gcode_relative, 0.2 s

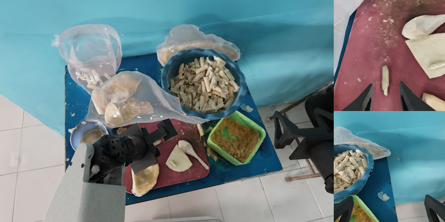R 444 -242 182, 94 3 -35, 3 -100 0, 89. L 425 84 40, 31 -40 -86, -89 -44 -12, 33. Camera 287 66 581, 40 -4 -91, -4 -100 3

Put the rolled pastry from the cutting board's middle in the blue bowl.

T1 G91 G1 X0.0 Y0.0 Z0.0 A0.0 B0.0 C0.0 S89.3
T2 G91 G1 X1.2 Y-1.9 Z-5.1 A0.0 B0.0 C0.0 S33.6
